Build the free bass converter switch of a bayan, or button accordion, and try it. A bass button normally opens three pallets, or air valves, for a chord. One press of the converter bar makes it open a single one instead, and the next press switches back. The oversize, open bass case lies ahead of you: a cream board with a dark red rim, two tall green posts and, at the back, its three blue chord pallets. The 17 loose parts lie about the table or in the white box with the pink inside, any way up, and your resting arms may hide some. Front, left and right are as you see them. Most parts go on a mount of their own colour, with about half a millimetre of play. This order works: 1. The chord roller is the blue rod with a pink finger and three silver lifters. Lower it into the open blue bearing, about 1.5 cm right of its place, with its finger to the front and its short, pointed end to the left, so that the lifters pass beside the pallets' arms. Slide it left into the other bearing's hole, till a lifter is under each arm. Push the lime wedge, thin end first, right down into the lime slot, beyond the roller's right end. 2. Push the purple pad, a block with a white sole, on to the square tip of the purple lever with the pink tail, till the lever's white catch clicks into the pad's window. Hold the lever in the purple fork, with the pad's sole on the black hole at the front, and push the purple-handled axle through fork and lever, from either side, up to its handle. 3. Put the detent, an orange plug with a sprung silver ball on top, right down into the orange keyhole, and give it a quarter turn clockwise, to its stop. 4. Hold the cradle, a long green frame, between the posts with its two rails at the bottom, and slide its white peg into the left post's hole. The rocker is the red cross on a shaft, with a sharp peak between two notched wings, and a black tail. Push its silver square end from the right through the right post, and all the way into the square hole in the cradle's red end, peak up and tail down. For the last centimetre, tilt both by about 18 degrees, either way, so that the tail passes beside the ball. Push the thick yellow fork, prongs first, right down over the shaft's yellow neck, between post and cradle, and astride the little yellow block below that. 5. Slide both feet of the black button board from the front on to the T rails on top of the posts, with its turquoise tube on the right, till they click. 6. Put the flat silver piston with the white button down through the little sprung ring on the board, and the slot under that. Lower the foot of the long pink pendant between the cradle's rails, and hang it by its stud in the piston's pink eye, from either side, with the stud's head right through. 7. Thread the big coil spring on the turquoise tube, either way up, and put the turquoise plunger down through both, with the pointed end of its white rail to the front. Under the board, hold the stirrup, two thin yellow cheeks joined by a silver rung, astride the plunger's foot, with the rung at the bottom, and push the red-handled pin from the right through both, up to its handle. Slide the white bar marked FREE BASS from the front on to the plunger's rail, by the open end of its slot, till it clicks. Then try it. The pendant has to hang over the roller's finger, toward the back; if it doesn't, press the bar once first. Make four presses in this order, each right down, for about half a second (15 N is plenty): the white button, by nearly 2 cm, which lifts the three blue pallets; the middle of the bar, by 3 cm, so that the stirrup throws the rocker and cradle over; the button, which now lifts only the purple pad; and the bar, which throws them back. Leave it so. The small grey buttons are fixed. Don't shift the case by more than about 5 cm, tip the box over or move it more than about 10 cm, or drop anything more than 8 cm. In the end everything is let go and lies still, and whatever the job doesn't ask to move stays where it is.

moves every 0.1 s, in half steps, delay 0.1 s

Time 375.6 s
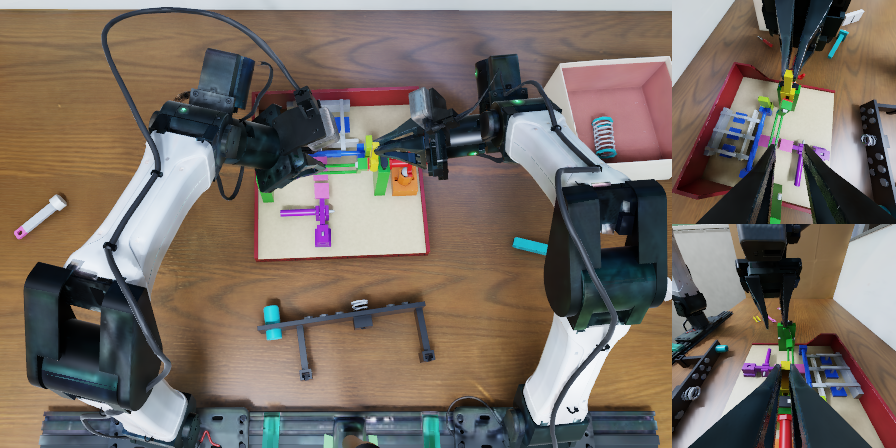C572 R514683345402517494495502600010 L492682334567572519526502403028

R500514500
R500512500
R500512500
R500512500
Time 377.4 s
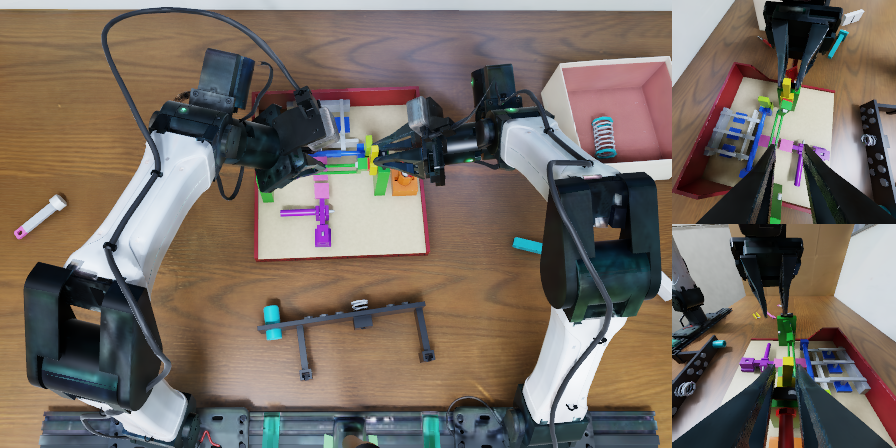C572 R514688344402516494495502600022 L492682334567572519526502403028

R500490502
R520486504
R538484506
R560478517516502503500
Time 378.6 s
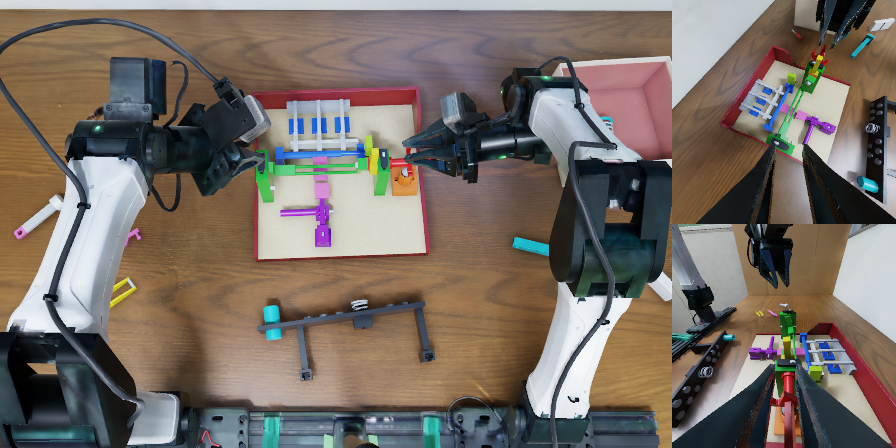C572 R525686344402517494494503600022 L468674333560571537550503413028

R503494507 L380476459496454499500
R501496504 L384478450496454499500
R502496502 L385480444496452499500
L390486433497450497500
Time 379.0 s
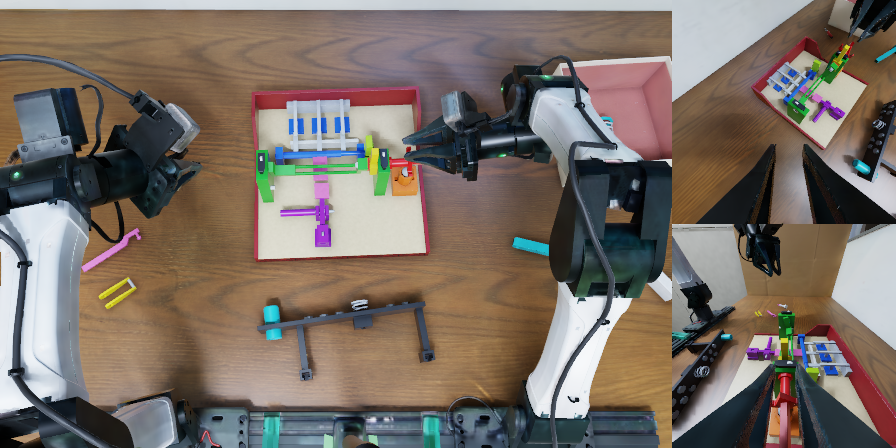C572 R525685345401516494494500600022 L449669325548571552571504429028

L394488425495448497500
L404492417495446497500
L409494412497444497500
L442502440497462497500
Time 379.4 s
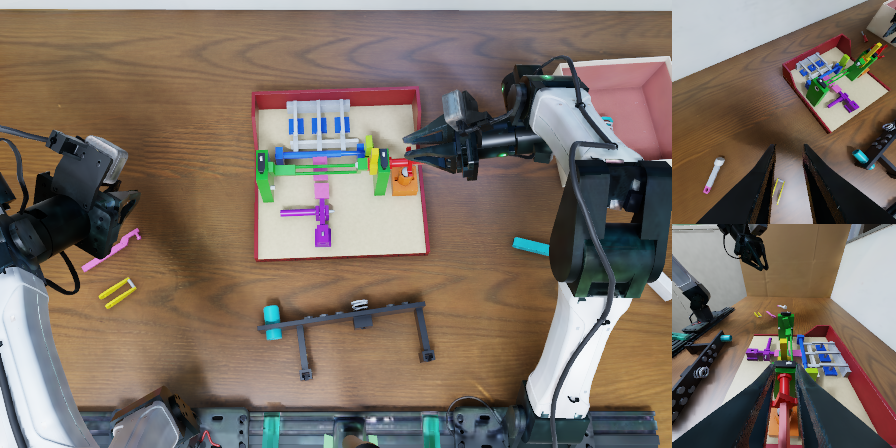C572 R525685345401516495495500600022 L433665313530570564589504454028

L474506472497482497500
L493512492493494494500
L497514495493496494500
L497512497493496494500
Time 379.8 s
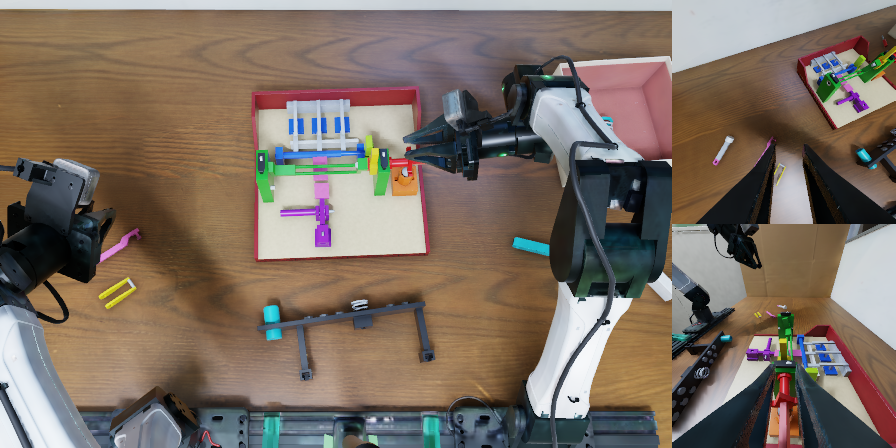C572 R525685345401516495495501600022 L428664308523570568593505464028

L497512497493496494500
L497512497495498495500
L496508499
L498504500
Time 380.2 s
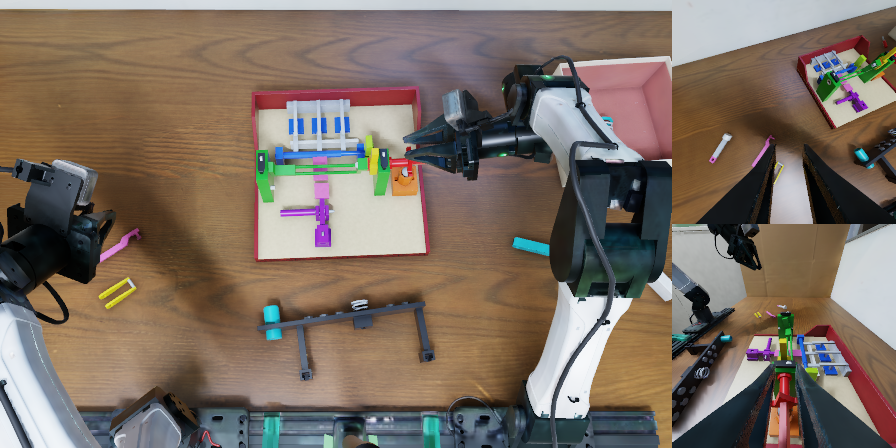C572 R525685345401516495495501600022 L428665307523571567594502466028

hold
hold
hold
hold
R493480496500498498519
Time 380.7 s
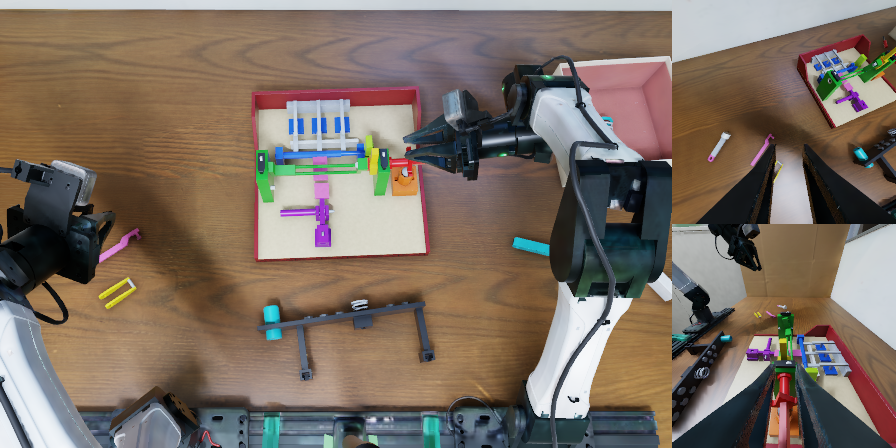C572 R525685346401516495495501600022 L428666307523571566594501466028

R487460495501496496519
R481436494501494494508
R476414497506492491500
R462398485505488485500
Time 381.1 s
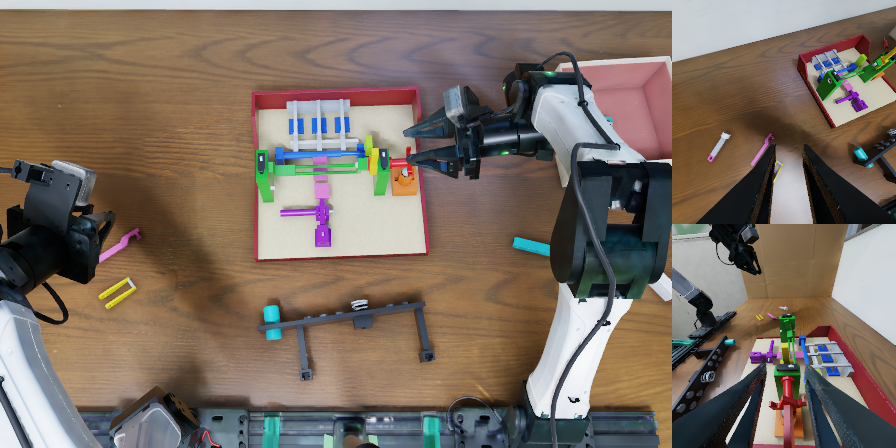C572 R525681345401516494495505600040 L428666307523571566594501466028

R447394470501486478500
R425430440480484461500
R411466419461484446500
R410508406445490435500
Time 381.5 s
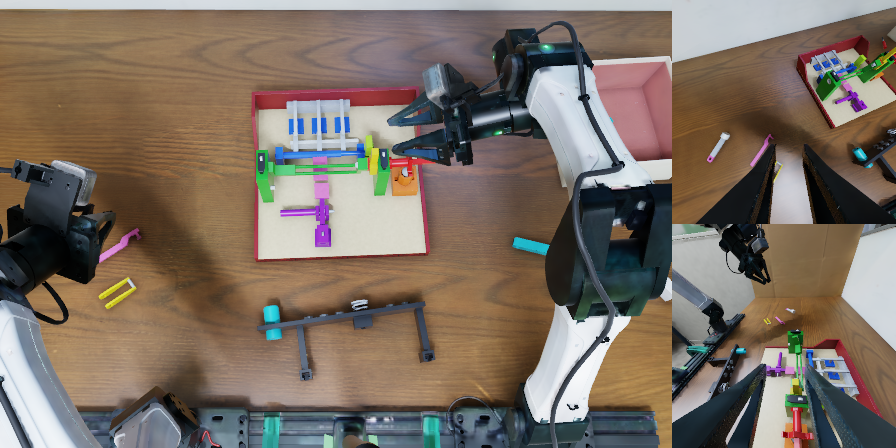C572 R516668339404525486488510599040 L428666307524571567594501466028

R420534409442496428500
R436550408444506420500
R445562406449514415500
R454568402454524410500
